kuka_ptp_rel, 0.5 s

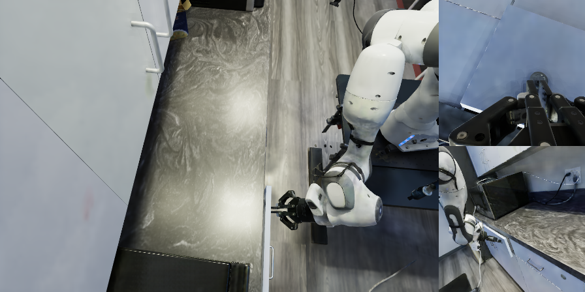R joints 5 46 41 -123 -112 121 115, 487 350 -74, 69 -14 -71, -11 95 -29, 9. Camera 667 629 939, 3 -45 -89, -100 -7 1

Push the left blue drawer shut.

PTP_REL {A1 -0.42, A2 0.87, A3 -0.44, A4 1.81, A5 -0.54, A6 0.76, A7 -1.29}
GRIP(9.9)
